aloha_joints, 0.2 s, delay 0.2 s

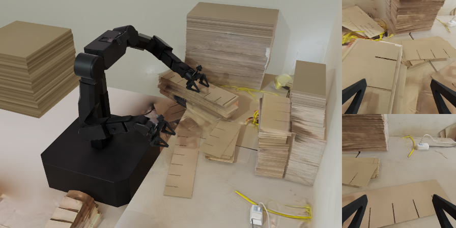R joints 3 6 -2 -113 -6 -1 42, 438 -235 179, 93 -1 -37, 0 -100 1, 99. L joints 17 -59 -40 106 64 14 -15, 463 289 192, 84 -33 -43, -33 -94 9, 99. Camera 908 -1529 1274, -28 78 -56, 94 34 0
[0.302, -1.038, -0.704, 1.854, 1.115, 0.247, -0.258, 0.99, 0.045, 0.107, -0.028, -1.976, -0.101, -0.010, 0.740, 0.99]

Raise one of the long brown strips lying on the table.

[0.398, -1.351, -0.922, 1.798, 1.410, 0.311, -0.123, 0.99, 0.045, 0.107, -0.028, -1.976, -0.101, -0.010, 0.740, 1.00]
